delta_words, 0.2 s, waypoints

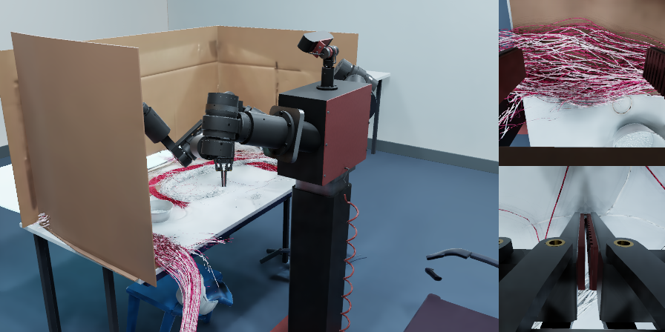R -111 832 2066, -1 100 0, 100 1 7, 2. L -388 655 1479, -1 100 -3, -82 1 58, 86. Camera 848, 0 34 94, 100 0 0

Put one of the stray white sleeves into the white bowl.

R up 5 close 2 L right 0
